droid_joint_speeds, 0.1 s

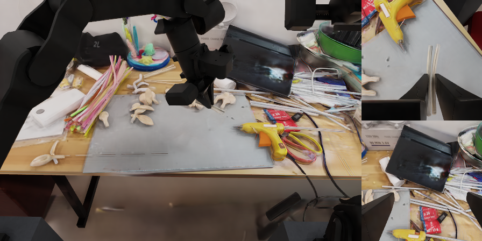R joints 1 70 73 -44 1 0, 351 -303 276, 75 0 -66, 1 -100 1, 86. L joints -46 134 128 -71 24 74, 300 -98 111, -16 -41 -90, -85 52 -9, 6. Camera -122 -27 456, 72 -1 -69, 1 -100 2

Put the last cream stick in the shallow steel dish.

[0.00, 0.00, 0.00, 0.00, 0.00, 0.00, 0.00, 0.50, -0.10, -0.23, 0.33, -0.15, -0.62, 0.99]
